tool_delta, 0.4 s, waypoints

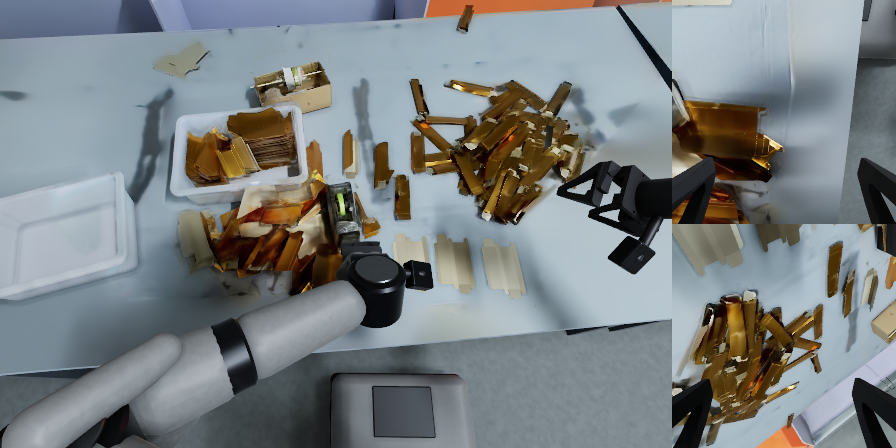R 415 507 284, -39 82 41, -84 -50 20, 89. L 44 615 161, 0 100 0, 1 0 -100, 89. Camera 757, 0 90 43, 100 0 0

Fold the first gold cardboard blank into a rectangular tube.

R540543571499511497500
